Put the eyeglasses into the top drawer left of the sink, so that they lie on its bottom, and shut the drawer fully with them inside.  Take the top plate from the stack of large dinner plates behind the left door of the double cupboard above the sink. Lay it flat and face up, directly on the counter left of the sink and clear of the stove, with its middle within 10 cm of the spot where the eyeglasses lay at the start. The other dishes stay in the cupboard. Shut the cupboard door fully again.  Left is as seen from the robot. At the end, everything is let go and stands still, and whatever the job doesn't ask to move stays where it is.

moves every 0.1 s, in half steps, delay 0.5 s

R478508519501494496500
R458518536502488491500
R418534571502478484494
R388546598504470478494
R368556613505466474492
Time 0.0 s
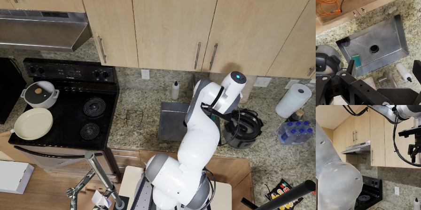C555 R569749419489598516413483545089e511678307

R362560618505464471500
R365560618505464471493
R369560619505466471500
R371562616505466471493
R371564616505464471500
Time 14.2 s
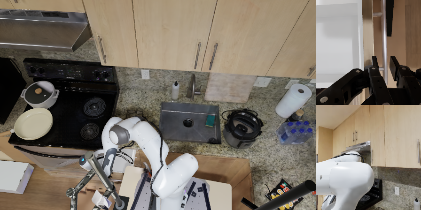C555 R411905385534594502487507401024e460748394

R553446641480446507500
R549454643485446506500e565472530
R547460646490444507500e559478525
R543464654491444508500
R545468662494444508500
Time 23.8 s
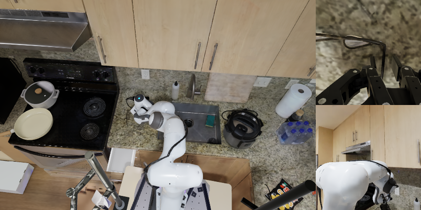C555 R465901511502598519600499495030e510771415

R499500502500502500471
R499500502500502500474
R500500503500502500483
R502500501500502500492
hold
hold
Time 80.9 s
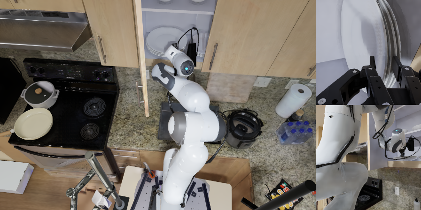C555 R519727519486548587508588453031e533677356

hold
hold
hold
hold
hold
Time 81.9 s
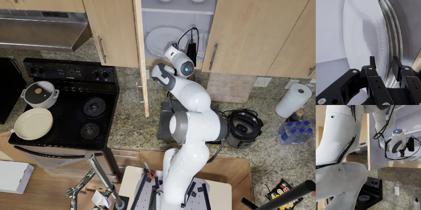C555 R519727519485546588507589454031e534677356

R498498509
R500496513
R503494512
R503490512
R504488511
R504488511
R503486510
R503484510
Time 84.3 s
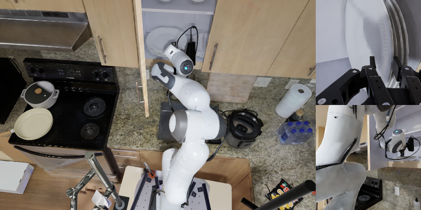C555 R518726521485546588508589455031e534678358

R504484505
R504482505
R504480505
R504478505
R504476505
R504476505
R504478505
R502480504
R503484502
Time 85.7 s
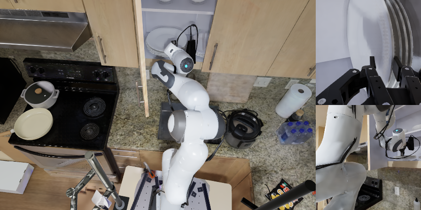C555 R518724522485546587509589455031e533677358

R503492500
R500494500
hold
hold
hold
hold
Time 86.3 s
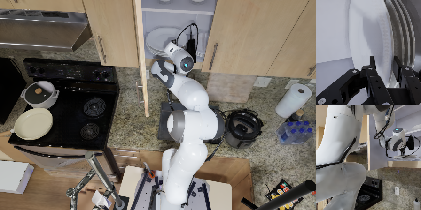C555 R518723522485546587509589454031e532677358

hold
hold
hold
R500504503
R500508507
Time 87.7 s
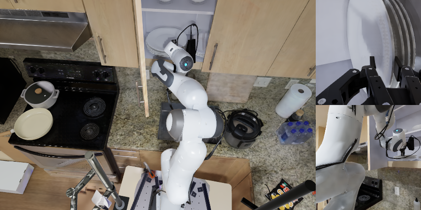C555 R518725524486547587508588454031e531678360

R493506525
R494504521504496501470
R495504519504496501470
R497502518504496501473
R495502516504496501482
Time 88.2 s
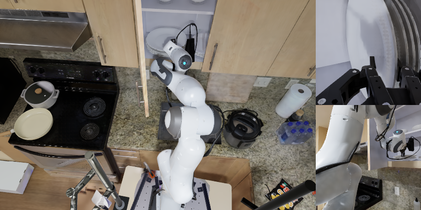C555 R518726528486548587508588453031e530679363

R495502516504496501491
R495502516504496501494
R495502516504496501494
R495502516504496501494
R495502516
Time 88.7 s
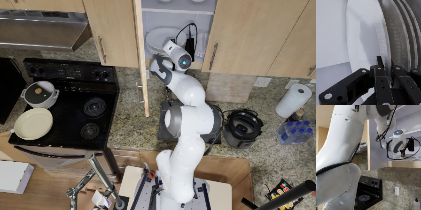C555 R518727529486547587507588453008e530679364

R495502516
R495502516
R495502516
R495502516
R495502516
R495502516
R495502516
R495502516
R495502516
R495502516
R495502516
R497500510
R499498504
R501488498
R503480492
R505470476
R508462463
R508438456501500496495
R506438459498504493495
R504430462495506494495
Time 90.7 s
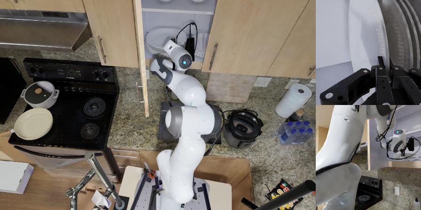C555 R517725528486547587507588454006e531679363

R501442466492510494495
R502452451492512494495
R508458446495514494495
R513452414496518495495
R515470375504520498495
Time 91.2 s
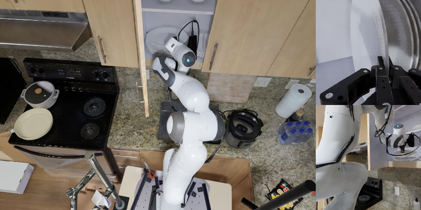C555 R518717522484548586506588452006e531676355

R513482339510522500495
R509500313514520501495
R506512301519520502495
R501518297522518501495
R500522296523518500495
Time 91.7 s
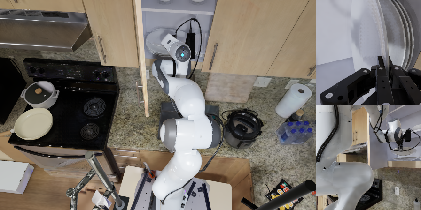C555 R518711513494556583505583444006e526674344

R500524296521520499495
R501524297522520497495
R503528298522520497495
R507536299524522495495e442664279
R514570327520520497495
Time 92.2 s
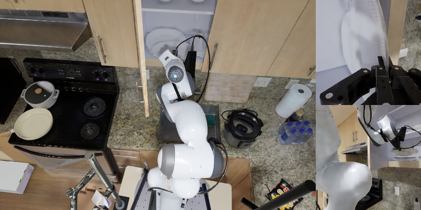C555 R521716485508554584496584446006e522675318

R520602352517520498495
R524634410511514499495
R526656457507508500495e531480519
R524678495505502504495e578420585
R524702521500500507495e624386638
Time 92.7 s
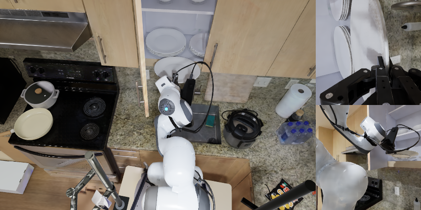C555 R522725454520549585489587452006e510688288

R524726538496496509495e655368686
R523746553493496510495e667360736
R509754567494494508495e651360787
R493756578497492508495e606370835
R464750583499492504495e532392870
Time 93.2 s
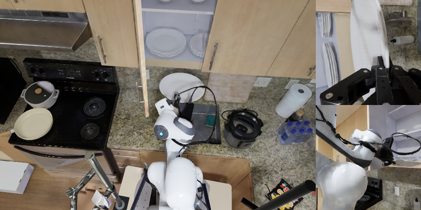C555 R527747439531545584487589456006e511697278

R437740583499490502495e445424886
R403720577501490498495e364466869
R381702570504490495495e303514830
R359684559505490494495
R349670546505492494495
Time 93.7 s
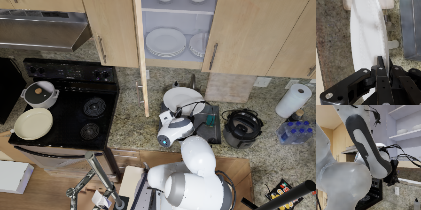C555 R532781441532550580482587454006e527682303

R344652539508496493495
R348634535510498493495e309618618
R353624534513500493495e328626587
R357616532513500493495
R362614533516500492495
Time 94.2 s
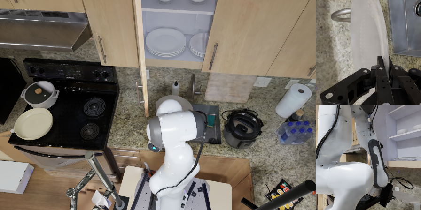C555 R515816451531548582482588455006e510676356

R366610534516502492495
R368608535517502491495
R366608536519502489495
R372600536517500488495
R378592535517500485495
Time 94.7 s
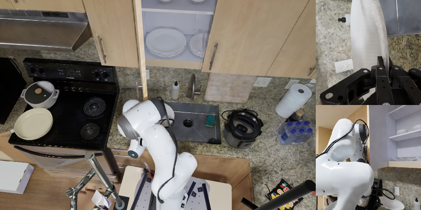C555 R485842454531545583483589458006e478697378

R409566534515498484495
R436542531512498484495
R468512529509498484495
R491490526509498484495
R501474521508496486495
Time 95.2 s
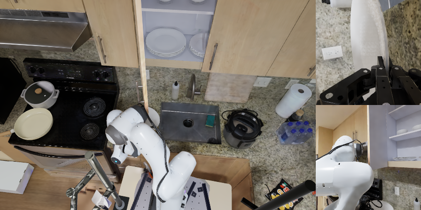C555 R458864457533540585481591464006e460721385

R505466516508496486495
R507464513507496485495
R509464512507496485495
R507468510506496489495
R504474505503496492495
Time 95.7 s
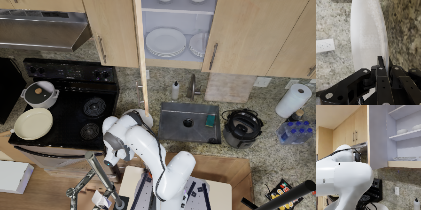C555 R446876459535538586482592467006e454736385

R502480501
R501484498
R504490495
R505496496
R505500496
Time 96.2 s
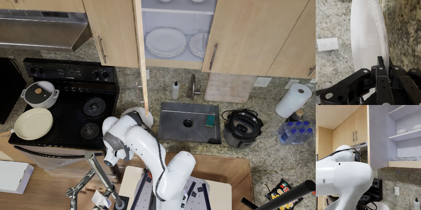C555 R447874461536534587486594469006e453737385

R504502498
hold
hold
hold
hold
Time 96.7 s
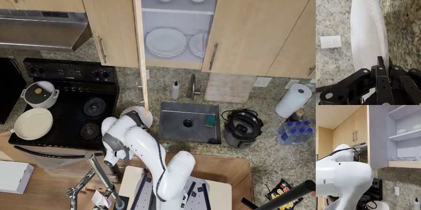C555 R447871461535533588489595469006e453735384

R486518512500506503495
R473532522498512503495
R449560544496522505495
R425590561492528504495
R429606587490524503495
R443614607492520501495
R470614615494512501495
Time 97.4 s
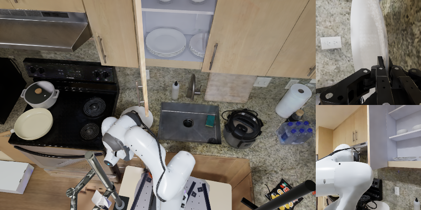C555 R447871461536533587488595470006e453736384

R487612613494508501495
R495610582493506502495
R496604552493504502495
R495590526494502501495
R492576514
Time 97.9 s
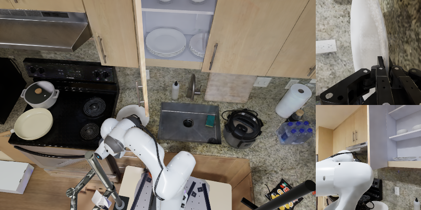C555 R436879472546535582482594470006e453749387

R493558510492500504514
R494544511487500507507
R497534510483502509515
R498536506479502511506
R499540494475502513512
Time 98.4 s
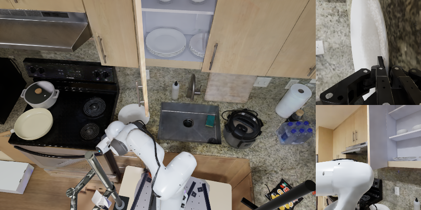C555 R436892484548537579481593468006e457767391

R498540486472500514505
R495538471473500512505
R490534457477500510500
R483524444481500508500
R477518435484500505500
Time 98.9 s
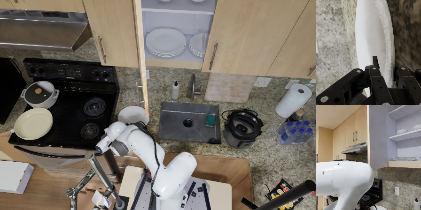C555 R434895485547541578478591465023e458770391

R482516441486500505500
R488514450489500504500
R498516463490502503500
R505518474493502502500
R510524477493502502500e498502499
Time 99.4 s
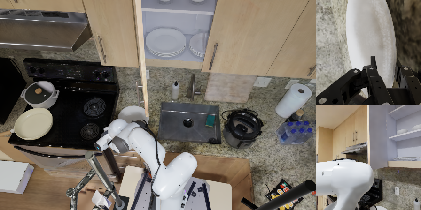C555 R431895482545549575474587459029e459767393

R511528479493502502500
R510530480493502502500
R509530482493502502500
R507528485495500504500
R502524491
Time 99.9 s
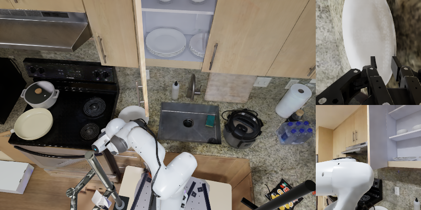C555 R428893478544551574474586457029e458763392

R500518497
R499512502
R498508503
R498504503
R498502503
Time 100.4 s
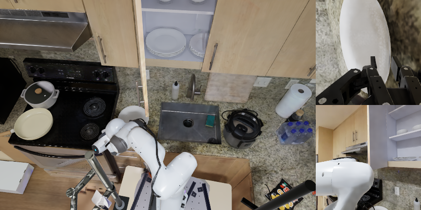C555 R429895475545552572474585455029e457763392

R498502503
R498502503
R498502503
R498502503
hold
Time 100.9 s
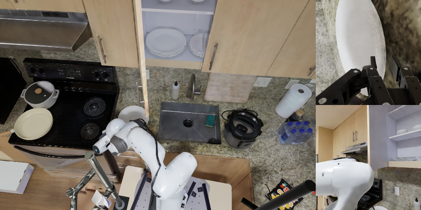C555 R430897475544554572473584454029e457763392

hold
hold
hold
hold
hold
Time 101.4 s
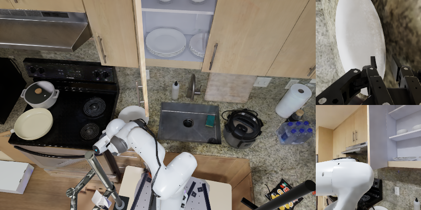C555 R429897475544553572472584454029e457763392

R504470495503502500500
R507440490506502499500
R516384482511506499493
R526330469518508496493
R534292458521510496490
R541274446521510496495
R549268439521512496492
R558270434521512496500
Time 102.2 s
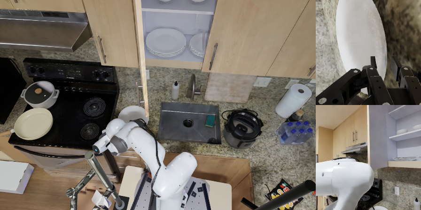C555 R429895475544553572471585455028e457761391

R561274433521512496493
R564278433521512496500
R565280434521512496494
R566282437521514496500
R569284439521514496495
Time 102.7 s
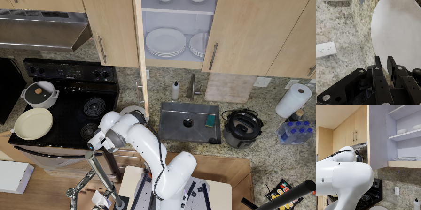C555 R430864473548543576470590468014e456737388

R569288442521514496500
R573292445519514495500
R576296447520516493500
R579298450519516492500
R582300452517516491500
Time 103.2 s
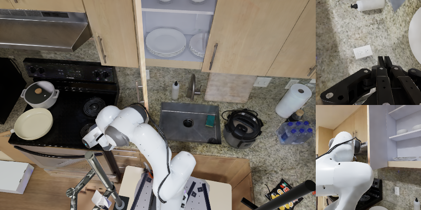C555 R436827467555532577469594483005e462710378

R582302455517516491490
R584304456517518491498
R586308457517518491498
R586312457516518489500
R586362460509514492500
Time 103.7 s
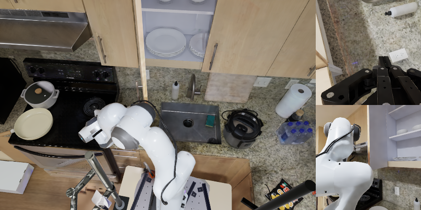C555 R446791463563520575469595501003e473692367

R589408462505508494500
R578454467500504493500
R566478470498502493500
R545488477498502493500
R531488483498500493500
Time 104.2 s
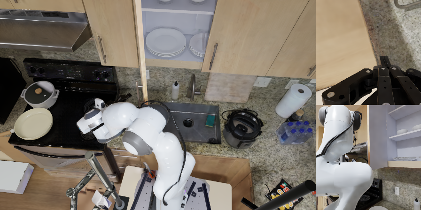C555 R457757460571508570472595517001e486681357

R523488487
R519488489
R519486489
R519486489
R516486489
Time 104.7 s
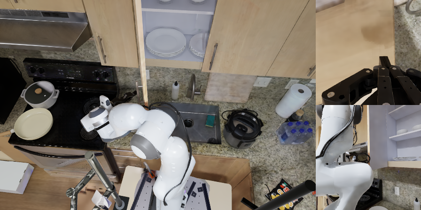C555 R466750457573506568474594520001e494677351

R512486494
R507490498
R502494501
hold
R496500502
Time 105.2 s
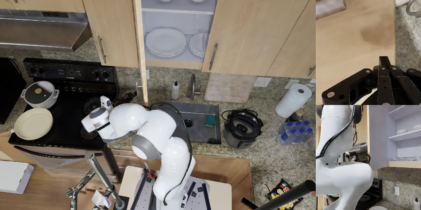C555 R467750456573506568474595519001e495677351

R496502502
R496502502
R497502500
R497502500
R497502500
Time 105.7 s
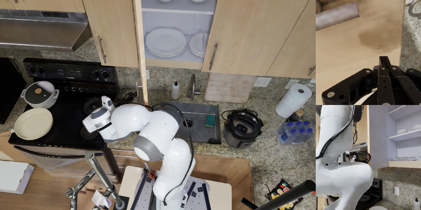C555 R469748455573505568476595519001e497676349

R497502500
R497504500
R499502502
R499502502
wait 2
R502500501
R507500500
